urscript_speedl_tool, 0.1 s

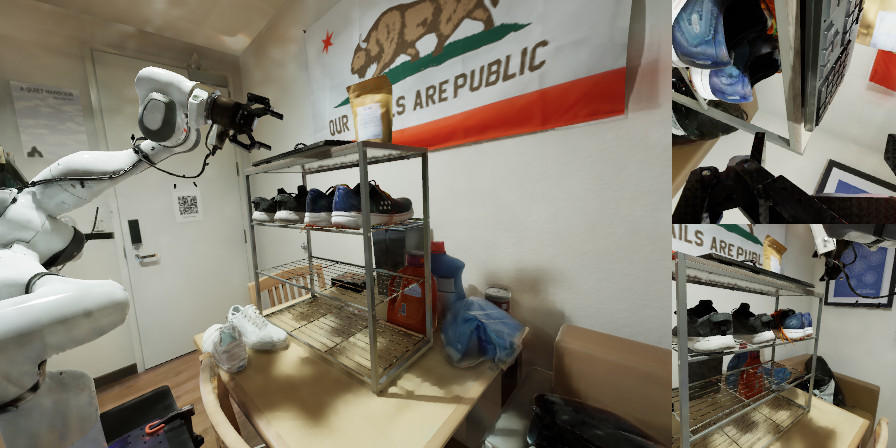R -145 -161 744, 91 41 9, 38 -89 25, 87. Camera 527, -1 12 99, 100 7 0

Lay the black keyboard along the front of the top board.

speedl(in_tool([-0.017, -0.011, -0.025, 0.01, 0.01, 0.03]), a=5)
rq_move(0)
